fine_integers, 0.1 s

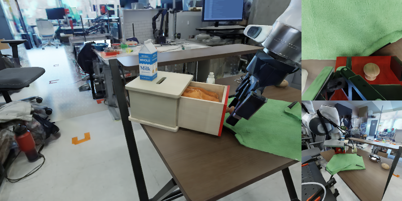R 544 135 44, 25 26 -93, -72 70 0, 66. Camera 261 454 284, 84 -30 -46, -35 -94 -2
54425,13463,4367,-10828,25728,2044,6588

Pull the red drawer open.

54312,13185,4472,-10816,25799,1991,6553
